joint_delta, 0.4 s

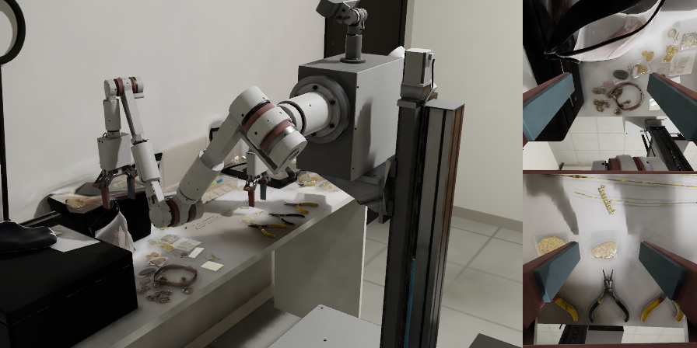R joints 132 -90 -113 -88 19 127 24, 422 -162 38, 0 0 -100, 7 -100 0, 65. L joints -127 -89 101 -113 -14 149 -19, 473 402 209, -1 1 -100, -2 -100 -1, 78. Camera -754 1447 865, 55 -76 -34, -81 -58 0

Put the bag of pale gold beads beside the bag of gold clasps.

R536510521518508518488504
